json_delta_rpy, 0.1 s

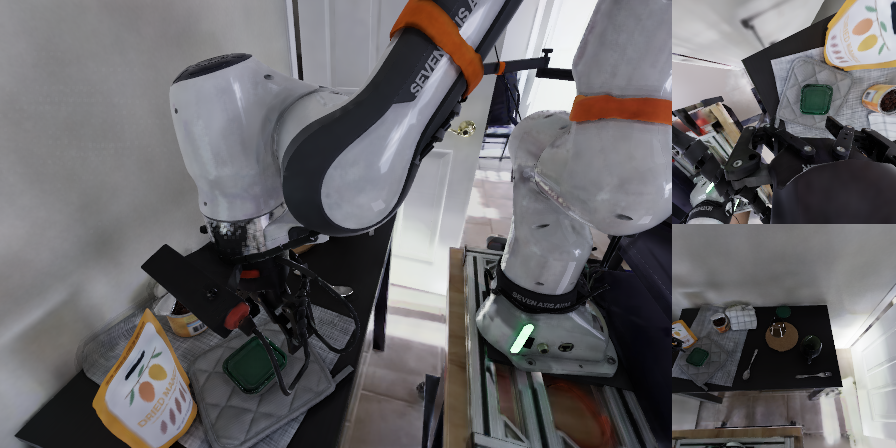R 370 237 171, -1 -2 -100, 92 -38 0, 84. Camera 182 498 547, 27 -80 -54, -95 -30 -3

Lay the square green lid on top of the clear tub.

{"arm": {"grip": 1.00}}
